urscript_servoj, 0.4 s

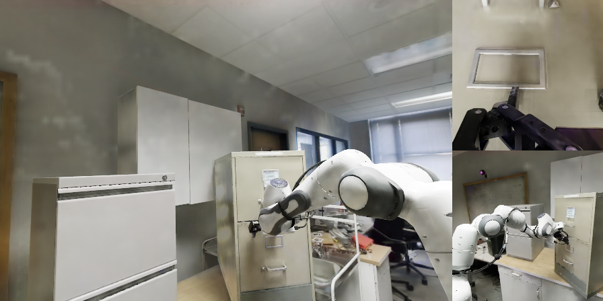R joints -19 19 -5 -99 -15 159 21, 737 -318 373, 56 -36 -75, 53 85 0, 88. Camera 44 516 683, 74 -66 9, -66 -75 -3
servoj([-0.3242, 0.3393, -0.0870, -1.7262, -0.2544, 2.7745, 0.3714])
rq_move(0)

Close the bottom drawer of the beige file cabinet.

servoj([-0.2985, 0.2463, -0.1080, -1.8521, -0.2883, 2.8047, 0.4066])
